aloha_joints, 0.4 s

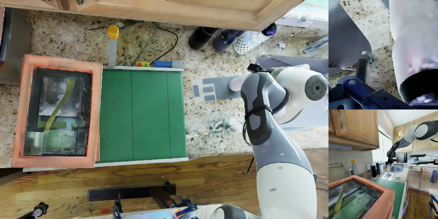R joints -19 33 -13 -90 15 147 -11, 692 -401 173, 36 -20 -91, 48 88 0, 87. Camera 452 199 934, 13 -25 -96, -4 -97 24
[-0.337, 0.577, -0.225, -1.568, 0.254, 2.567, -0.184, 1.00]

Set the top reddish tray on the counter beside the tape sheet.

[-0.338, 0.564, -0.227, -1.561, 0.254, 2.546, -0.183, 1.00]
